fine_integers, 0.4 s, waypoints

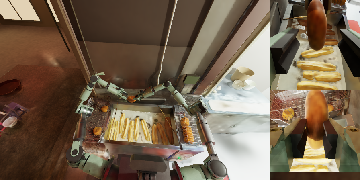R 561 90 512, -11 82 -56, 98 0 -20, 18. L 562 179 524, -12 -84 -54, -98 1 21, 47. Camera -71 62 1357, 66 3 -75, 8 -100 2
56081,9003,51169,-16712,-14985,-6713,1809,56236,17904,52444,16495,-14816,6797,4726

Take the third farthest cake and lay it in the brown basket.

56075,9000,51177,-16709,-14990,-6714,1268,56055,14071,50075,16507,-14849,6832,4799
